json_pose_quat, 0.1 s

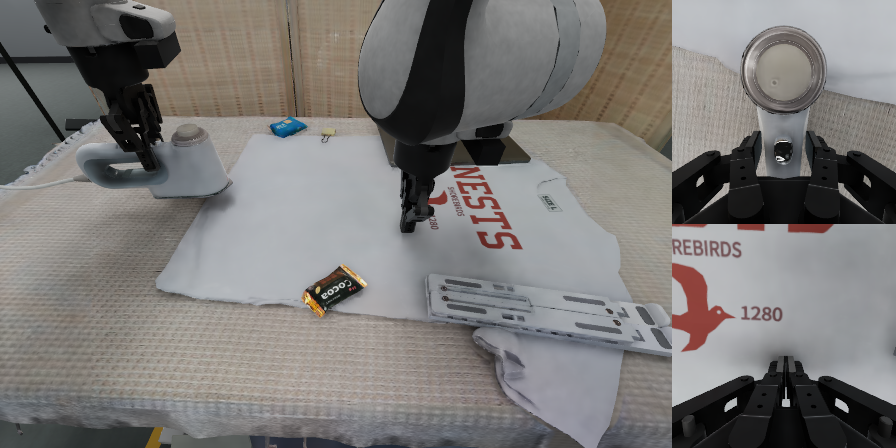R 442 -130 22, 1 0 -100, -100 1 -1, 1. L 513 275 107, -1 0 -100, -99 -17 1, 40. Camera 91 -20 340, 74 1 -68, 1 -100 -1
{"right": {"position": [0.442, -0.130, 0.022], "rotation": [0.003, -0.703, 0.711, -0.002], "gripper": 0.001}, "left": {"position": [0.513, 0.275, 0.107], "rotation": [0.002, 0.764, -0.645, -0.005], "gripper": 0.040}}

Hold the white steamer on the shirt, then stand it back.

{"right": {"position": [0.443, -0.130, 0.016], "rotation": [0.004, -0.703, 0.711, 0.000], "gripper": 0.000}, "left": {"position": [0.506, 0.225, 0.115], "rotation": [0.002, 0.764, -0.645, 0.000], "gripper": 0.000}}
